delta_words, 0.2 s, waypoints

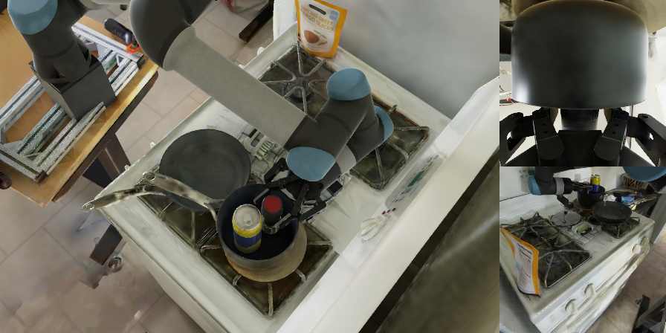R 38 860 342, -78 15 -61, 62 1 -79, 56. Camera 1009, 0 89 45, 100 0 0

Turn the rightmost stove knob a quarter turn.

R up 3 away 1 tipaway 0 open 1
